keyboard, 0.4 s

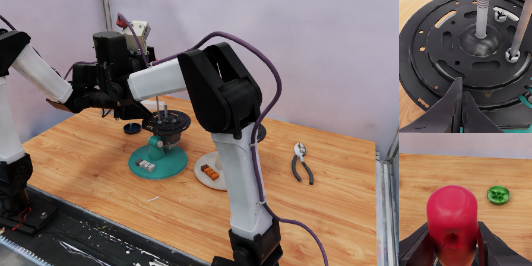R -121 290 793, 40 2 92, 92 -2 -40, 28. L -164 439 831, 99 13 5, 5 2 -100, 0. Camera 585, 0 52 85, 100 -1 0

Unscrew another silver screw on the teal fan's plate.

R> d1 f3 s1 k2 q16 j1 x28
